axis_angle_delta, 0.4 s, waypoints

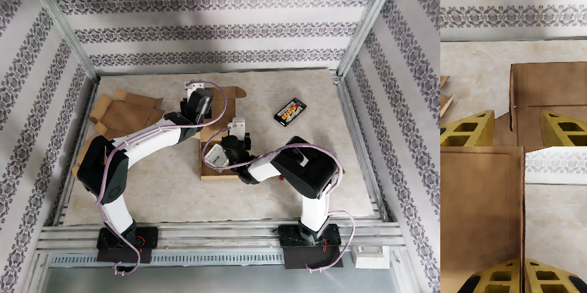R 377 -71 102, 96 -1 -26, 0 -100 3, 1. L 440 67 191, 87 3 -48, 3 -100 -2, 33. Camera -169 -28 936, 49 2 -87, -1 -100 -2

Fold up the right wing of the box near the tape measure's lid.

right gripper: 0.0
left position: -3.8 0.6 2.6; rotation: -0.69 -0.68 0.25 1.1; gripper: 3.3
